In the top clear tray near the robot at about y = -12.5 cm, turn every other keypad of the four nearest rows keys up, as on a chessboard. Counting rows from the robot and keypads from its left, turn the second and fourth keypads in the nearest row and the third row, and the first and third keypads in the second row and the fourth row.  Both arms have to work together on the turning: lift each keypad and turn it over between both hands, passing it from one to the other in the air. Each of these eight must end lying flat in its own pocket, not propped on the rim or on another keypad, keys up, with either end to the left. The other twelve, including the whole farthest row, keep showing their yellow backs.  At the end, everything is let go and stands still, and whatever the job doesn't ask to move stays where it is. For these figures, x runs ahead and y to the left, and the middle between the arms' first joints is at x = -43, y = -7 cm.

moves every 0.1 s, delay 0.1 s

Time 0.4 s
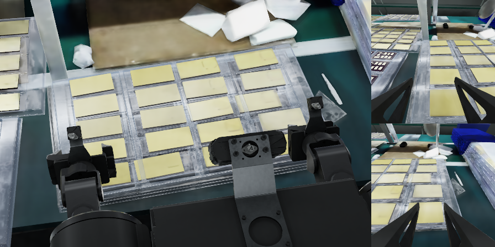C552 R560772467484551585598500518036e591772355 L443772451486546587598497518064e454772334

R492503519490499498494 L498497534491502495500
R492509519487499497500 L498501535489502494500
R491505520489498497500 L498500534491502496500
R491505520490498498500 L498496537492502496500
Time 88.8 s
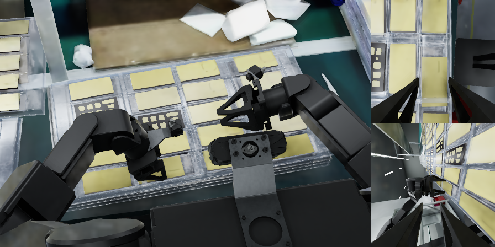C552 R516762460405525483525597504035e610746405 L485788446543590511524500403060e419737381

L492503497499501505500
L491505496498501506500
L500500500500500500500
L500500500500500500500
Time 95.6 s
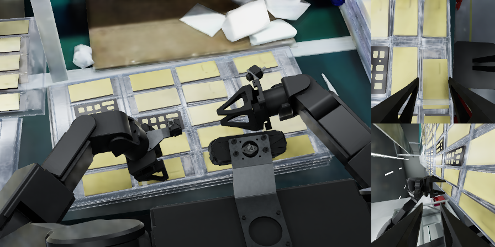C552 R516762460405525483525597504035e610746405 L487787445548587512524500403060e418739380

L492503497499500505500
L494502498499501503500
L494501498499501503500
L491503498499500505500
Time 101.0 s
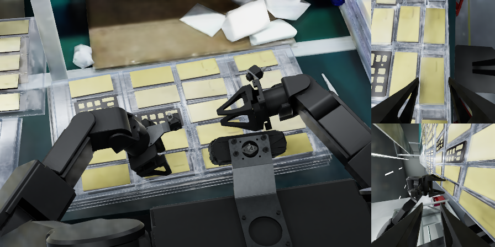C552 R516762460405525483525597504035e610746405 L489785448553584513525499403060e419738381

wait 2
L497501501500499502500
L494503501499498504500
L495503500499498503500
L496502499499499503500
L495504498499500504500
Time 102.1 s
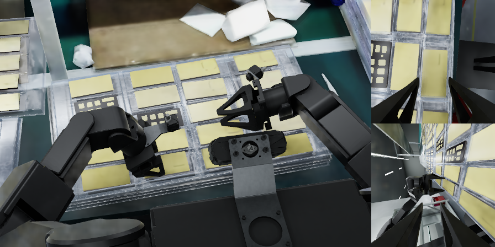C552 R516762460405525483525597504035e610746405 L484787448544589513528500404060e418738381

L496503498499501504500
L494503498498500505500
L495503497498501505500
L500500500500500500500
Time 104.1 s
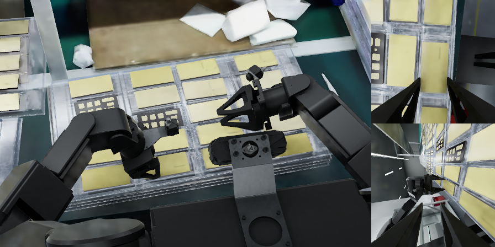C552 R516762460405525483525597504035e610746405 L482788447539591511528500404053e418737381

L500483509
L500477512
L506473513502502496500
L512470512502503492500
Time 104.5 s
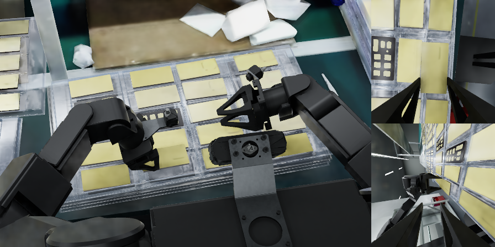C552 R516762460405525483525597504035e610746405 L482781450541591511527500404053e418734384

L519472514503504488500
L524475516504506485500
L525479517502505486500
L526478518502503487500
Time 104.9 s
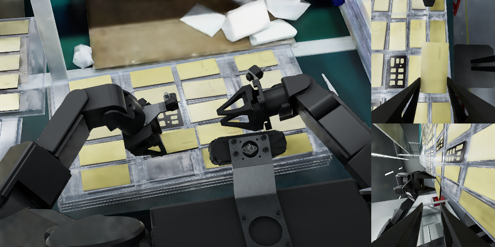C552 R516762460405525483525597504035e610746405 L490771454558581510518499402053e419732387

L517485513502501492500
L508493507501500497500
L504497503
L505497503
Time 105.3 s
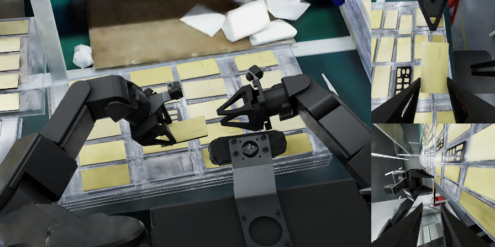C552 R516762460405525483525597504035e610746405 L492769456561579510517499402053e421731390

L505497503
L505497503
L505497503
L504498502
L501498501
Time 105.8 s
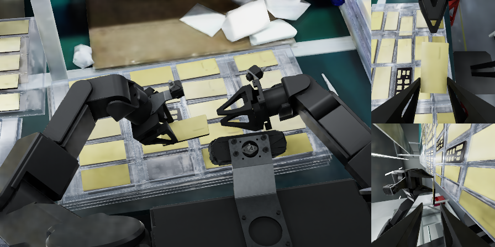C552 R516762460405525483525597504035e610746405 L493769456562578510517499402053e422731390

hold
hold
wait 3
R489504498
R479507496
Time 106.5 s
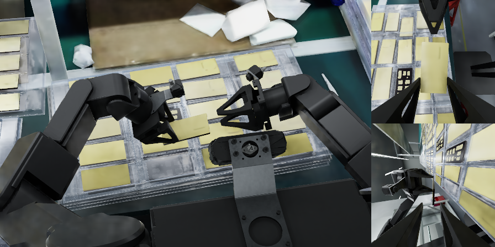C552 R516762460405525484525597504035e609746405 L493768456562578510517499402053e422731390

R479506495
R482508495
R488510498
R488509498
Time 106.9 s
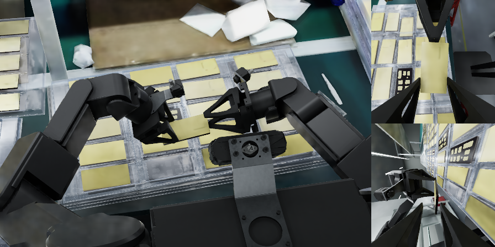C552 R508763459404524484523597504035e604748406 L493768456562578510517499402053e422731390

R488507497
R491506498
R496506499500499498464
R499505500500500498464
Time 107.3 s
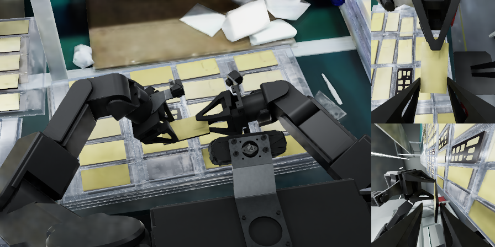C552 R505764458404524483524597504021e602749406 L493768456562578510517499402053e422731390

R500504501500500499479
L501503499
L500503499
L500503499
L500502499499500500540
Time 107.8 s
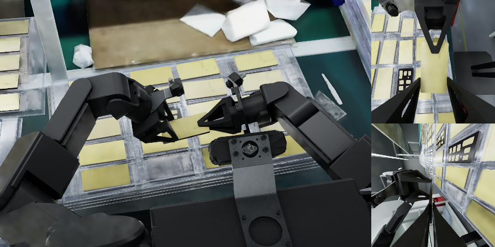C552 R505766458405525483525597504004e602749406 L493768457562578511517500402058e422731390

L500502499499500500540
L500501500499500500532
L500501500500500500512
hold
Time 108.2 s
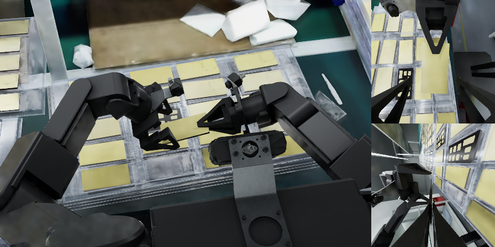C552 R505766458405525483525597504004e602749406 L493768457562578511518499402095e422731390

hold
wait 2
R500499500521494504496 L501499500
R500500500543488507496 L502498500
R502506501545488507496 L503498500
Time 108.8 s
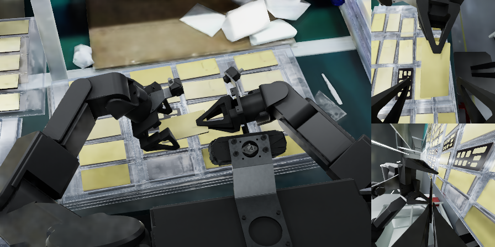C552 R505764457405525482516590540004e601749407 L493768457562578511518499402095e422731390

R502508504544489507496e489501504 L504498500
R502507506545489507496e485500507 L504498500500500499500
R501501510544490510496 L505497500
R505499513545491510496 L506497499
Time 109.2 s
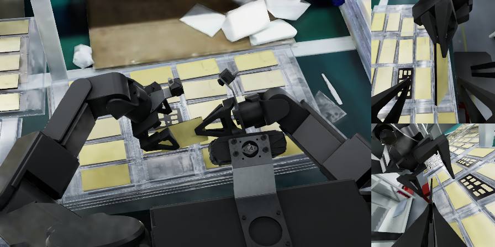C552 R504768454407530480489530595004e595750408 L493768457562578511518499402095e422731390

R505495514544491511496 L507497499
R502489512543490514496 L507498499
R499485509549488516496 L506499499
R505487500561482511496e548464519 L505500499
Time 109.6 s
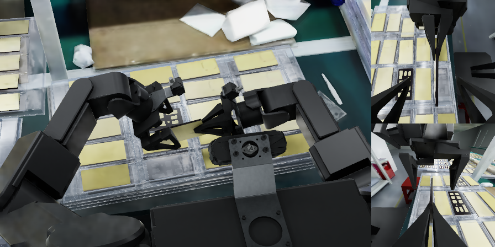C552 R501768460403523489484480597004e593749410 L494768457562578511518499402095e422731391

R512490489564477506496e546466514 L505501499
R506498486553481504496 L504500500
R498501489548484507496 L503500500
R498502488547484507496 L503500500
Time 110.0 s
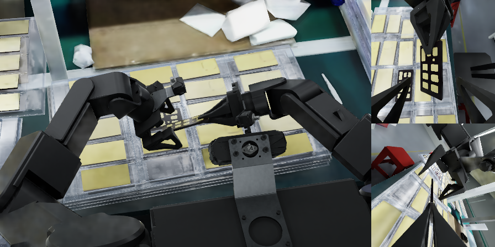C552 R503764460404525485471412537004e605740413 L494768457563577511518499402095e422732391

R504506492545486507496 L503500500
R507508496524494503496 L503500500
R507511500
R507509500
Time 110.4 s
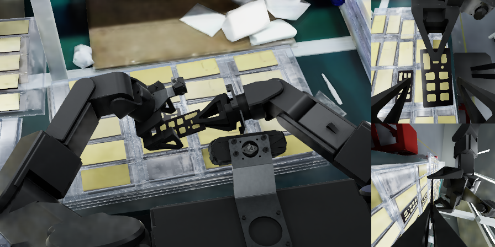C552 R503763458405525483476403494004e605741413 L495768457562577511518499402095e423732391

R507507501
R507506501
R507506501
R505505500
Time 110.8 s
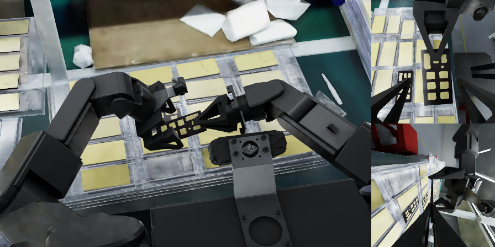C552 R504764458405526483475403495004e606741412 L495768457562577511518499402095e423732391

R502503500
hold
hold
hold
L500500497500502499481
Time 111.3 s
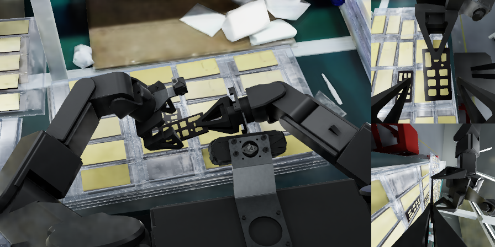C552 R504765458405526484474403495004e606741412 L495768457563577510517499401091e423732391

L500500494501505499481
L499500494501504500491
L498500498
L497500499
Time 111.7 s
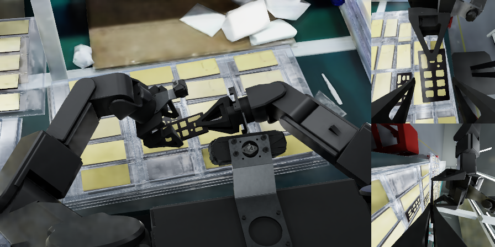C552 R504765458405526484474403495004e606741412 L496767456564576509513500401076e423732391

L497500500
L497500500
L497500500
L497501499
L497501499
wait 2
L500500500500500500470
L500500500500500500470
L500500500500500500483
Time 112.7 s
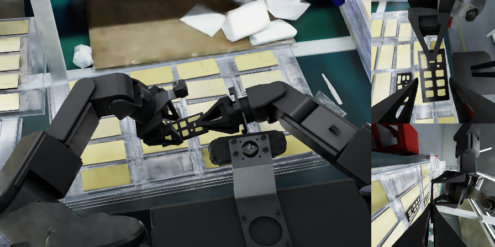C552 R504765458405526484474403495004e606741412 L496767456564576509513500401054e423732391

L500500500500500500493
L500500500500500500493
L500500500500500500493
R500500500500499500532
R500500500500499500532
R500500501500500500524
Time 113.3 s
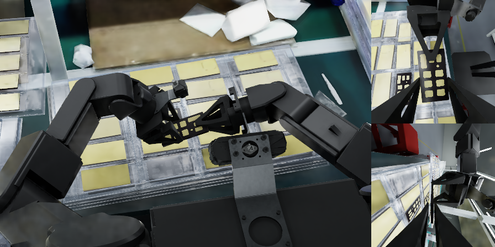C552 R504765458405526484474403496032e606741412 L496767456564576509513500401054e423732391

R499499500500500500506
hold
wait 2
R506497501
R513495502
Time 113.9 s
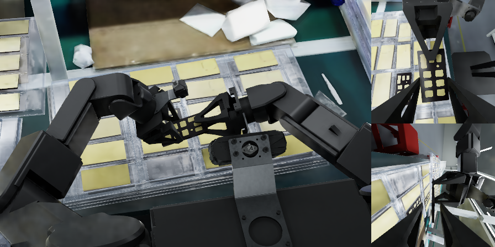C552 R505765458405526483474403496035e607740412 L496767456564576509513500401054e422732391

R521494504 L490502497499500503490
R525491505 L480503495498500507490
R521488505 L478516490497499512490
R517488504 L482525488497499516490
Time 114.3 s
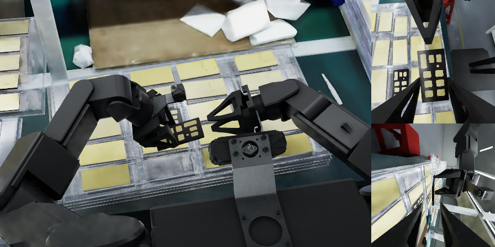C552 R514765459405527483473404497035e611739411 L490771453556582506513498401054e421731390

R509491502 L494517490498500509490
R503492501 L499516494499500506490
R499494500 L496522497499499508490
R499494500 L500523494497500506490
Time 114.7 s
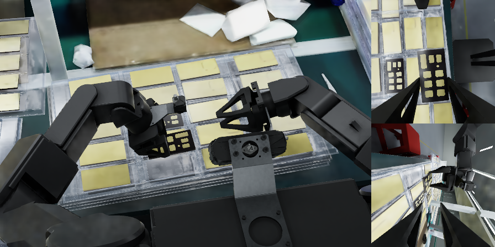C552 R516764460405527484473404497035e614737410 L488777451545589506514500401054e420731390

R499495500 L501520493497500503490
R499495500 L504516495
R499496499 L504515495
R499497499 L504513496
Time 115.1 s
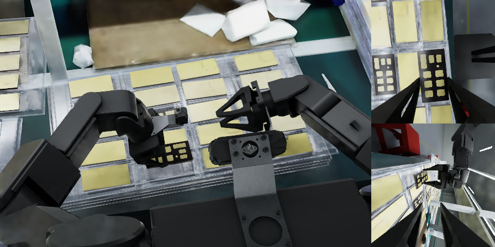C552 R516762460405527483474404496035e614737410 L487783449542591505514499401054e421733389

L503511496
L503510497
L503510497
L503509497
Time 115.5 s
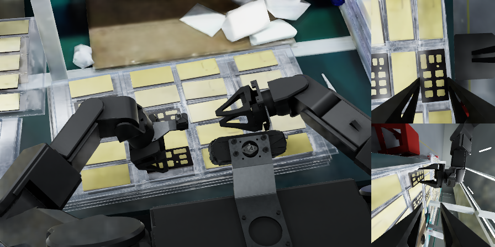C552 R516762460405526483474404496035e614737410 L487786448541591505514499401054e421734388

L504508498
L503505498
L503503499
L503503500
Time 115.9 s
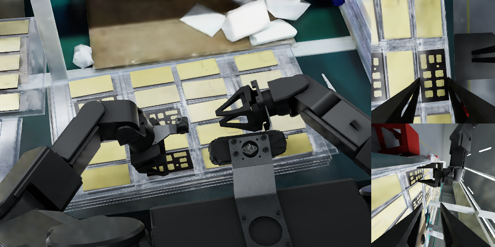C552 R516762460405526483474404496035e614737410 L488787448541591505514499401054e422735387

L503503500
L503503500
L502502499
L501502499
hold
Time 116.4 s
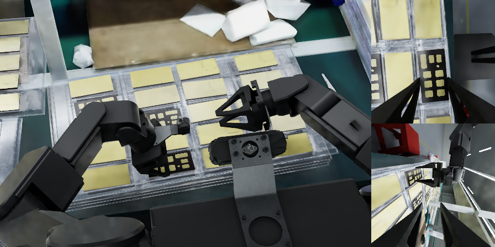C552 R516762460405526483474404496035e614737410 L488788447542591504514498401054e422735388

hold
hold
hold
L500500500501500500514
L500500500500500500505
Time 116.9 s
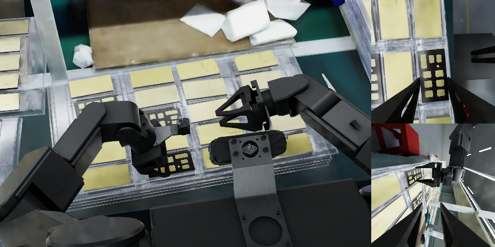C552 R516762460405526483474404496035e614737410 L488788448541591504514498401058e422735387

hold
hold
hold
hold
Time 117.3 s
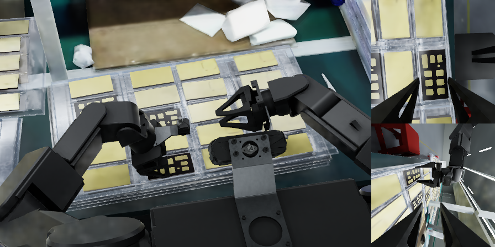C552 R516762460405526483474404496035e614737410 L488788448541591504514498401058e422735387

hold
L508495502501500494500
L517491503502500488500
L512487504501500492500
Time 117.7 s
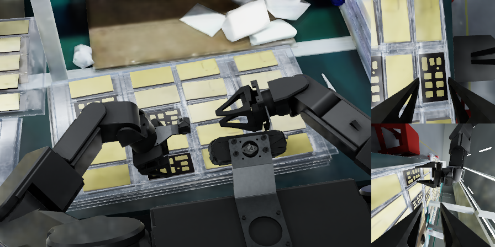C552 R516762460405526483474404496035e614737410 L492786448550586505513498401058e423735387

L503486505
L494481507
L488477508502499500500
L473482512503498501511
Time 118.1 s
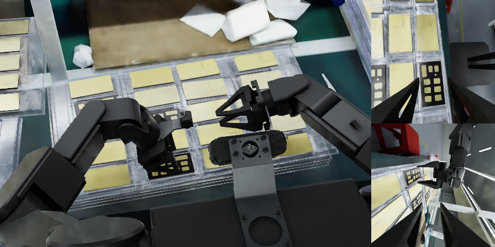C552 R516762460405526483474404496035e614737410 L494781448552585503513495401058e422735388

L461488512503498501511
L457493513502496502507
L456496515501495502500
L457496515501496501500
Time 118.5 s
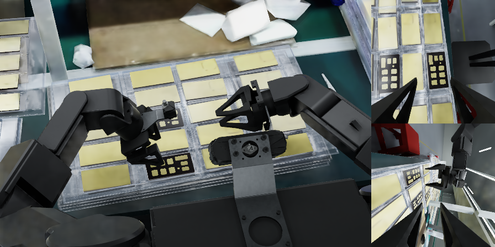C552 R516762460405526483474404496035e614737410 L483778451553584505513497401068e418731387

L454498515501495501500
L451498515501495502500
L451499515501495502500
L455498515501495501500
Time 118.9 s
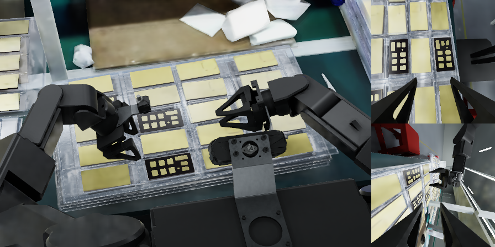C552 R516762460405526483474404496035e614737410 L468779455554584507515498401068e415727387

L460501513501495501500
L466505510500495501500
L473505508500496500500e493486503
L482501506e492483504
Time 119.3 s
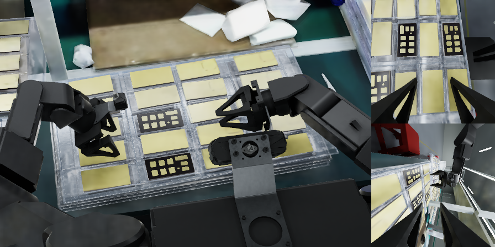C552 R516762460405526483474404496035e614737410 L460781458556582509518498402068e414725387

L484502501500499504500
L488506497
L491510497
L492508497
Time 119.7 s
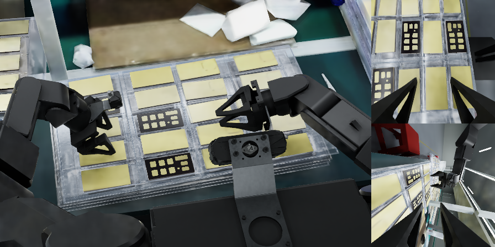C552 R516762460405526483474404496035e614737410 L458781459554583510518500402068e413722388

L493509495499499502494e494493498
L493509496500499502494e494491499
L489508494
L489501498
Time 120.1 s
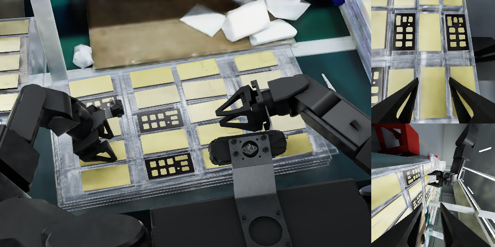C552 R516762460405526483474404496035e614737410 L458786457554584509519498402062e413722388

L491501499
L492501499
L491499500
L492498500e495493500
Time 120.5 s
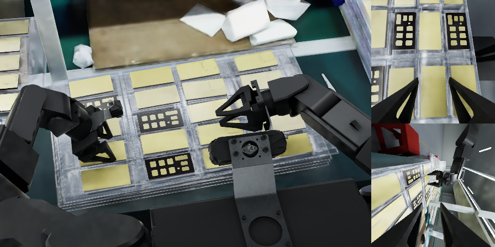C552 R516762460405526483474404496035e614737410 L458786457554584510519499402062e412722388

L492499499
L492499499
L498496503
L500496503
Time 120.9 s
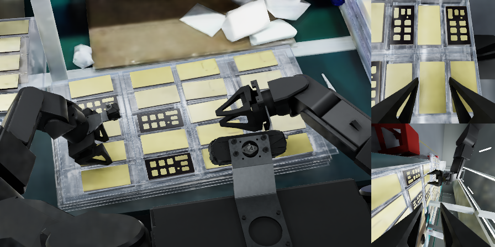C552 R516762460405526483474404496035e614737410 L456787457552585510519499402062e411721388

hold
hold
hold
hold
hold
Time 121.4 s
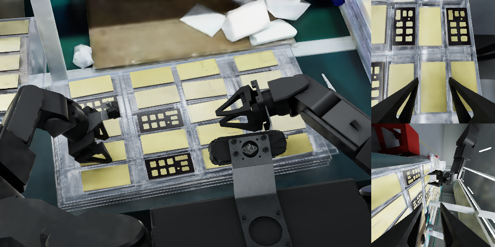C552 R516762460405526483474404496035e614737410 L456786457552585510519500402062e411721388

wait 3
L500501500
L499501500500500501500
L496503500499500503500
L495503499499500503500
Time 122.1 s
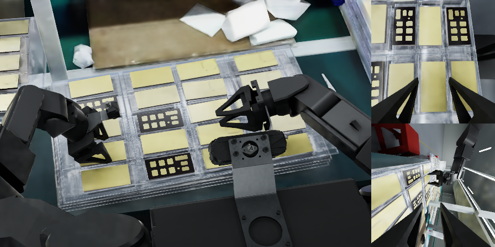C552 R516762460405526483474404496035e614737410 L456787457551585510519500402062e411720388

L494503500499499504500
L494505498499500504500e498493503
L494505498499500504500e498491503
L492503498499500505500
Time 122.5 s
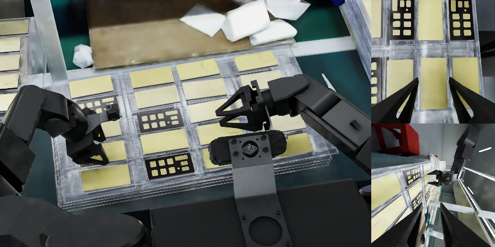C552 R516762460405526483474404496035e614737410 L453788456546588509520499402062e411719389

L494503498499501504500
L495504496498501504500
L495503497499500504500
L496505496498501503500
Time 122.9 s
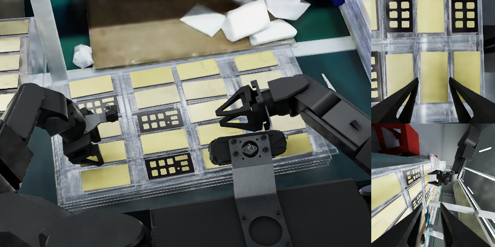C552 R516762460405526483474404496035e614737410 L451788456541591508519500402062e410717389

L495506494498501504500
L495506496498501503500
L500500500500500500500
L500500500500500500500
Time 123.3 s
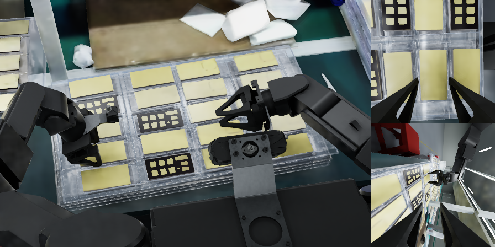C552 R516762460405526483474404496035e614737410 L451788456539592507518499402062e410717389

hold
hold
L498501500500500500485
L498501500500500500485
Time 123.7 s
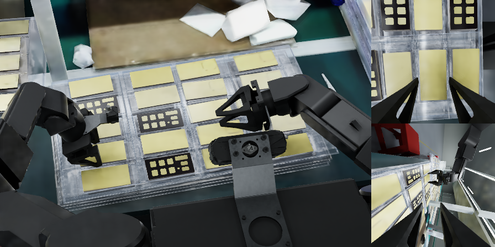C552 R516762460405526483474404496035e614737410 L451788456540591507518500402054e410717389

L498501500500499501493
L499501500500500501495
L500501498499500500495
L500501499500500500495
